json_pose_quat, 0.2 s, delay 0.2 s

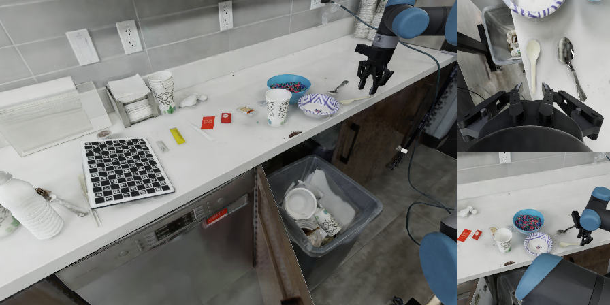R 634 -396 49, 0 9 -100, 98 -18 -1, 45. Camera 158 505 507, 66 -37 -65, -53 -85 -6
{"arm": {"position": [0.634, -0.396, 0.049], "rotation": [0.033, -0.768, -0.639, -0.028], "gripper": 0.045}}

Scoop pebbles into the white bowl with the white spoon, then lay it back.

{"arm": {"position": [0.635, -0.396, 0.091], "rotation": [0.027, -0.768, -0.640, -0.029]}}
